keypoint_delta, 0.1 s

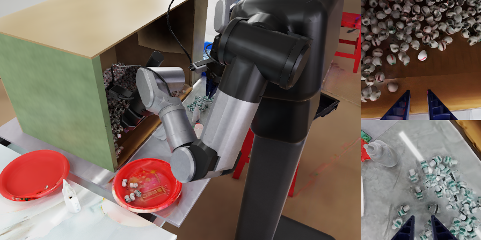R 112 678 1023, -29 95 -14, -41 1 91, 20. L -174 665 801, -46 83 31, 51 -4 86, 21. Camera 747, 0 62 79, 100 0 0

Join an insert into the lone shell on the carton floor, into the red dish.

R500505501502501501503500492 L496506512495499493500498501
